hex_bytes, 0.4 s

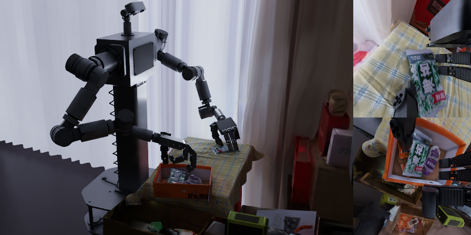R -4 769 1500, -7 100 0, -86 -6 50, 81, tips -59 -47 147, -82 -139 145, -59 -159 143, -6 -90 63. L 284 879 1928, 2 100 2, 59 1 -81, 67, tips -57 74 135, -74 155 130, -46 169 130, -11 105 33. Camera 897, 0 34 94, 100 0 0

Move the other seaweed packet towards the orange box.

8008008008008008005498008008008008008008008008008008008007FD7F28087ED7E18008A180380E7F67FA80D8027F980F801800800800
